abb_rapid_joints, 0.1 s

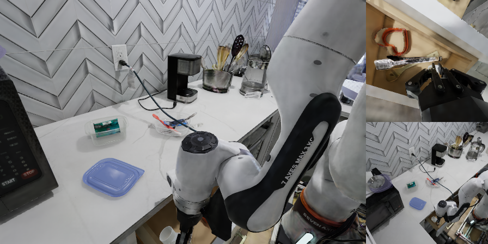R joints 2 1 41 -159 -3 162 25, 284 269 -104, -1 1 -100, -33 94 1, 16. Camera 155 508 446, 49 -70 -52, -80 -60 5
MoveAbsJ [1.7,0.8,40.6,-158.6,-3.0,161.9,25.4], vmax, fine, tool0;
g_MoveTo 15.9;

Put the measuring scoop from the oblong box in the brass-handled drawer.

MoveAbsJ [1.7,0.1,40.7,-159.0,-3.2,161.8,25.7], vmax, fine, tool0;
g_MoveTo 0.3;
